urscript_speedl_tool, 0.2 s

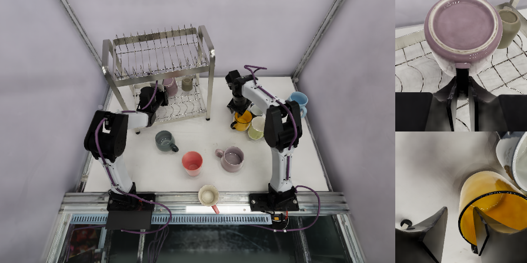R 183 775 552, 23 93 28, 77 0 -64, 37. L -185 733 649, 24 26 94, 97 -2 -25, 13. Camera 848, -2 87 50, 100 2 0

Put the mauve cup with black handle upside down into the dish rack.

speedl(in_tool([0.000, 0.000, 0.000, 0.00, 0.00, 0.00]), a=5) # right
rq_move(148) # right
speedl(in_tool([-0.015, -0.009, 0.048, 0.01, -0.33, -0.01]), a=5) # left
rq_move(255) # left
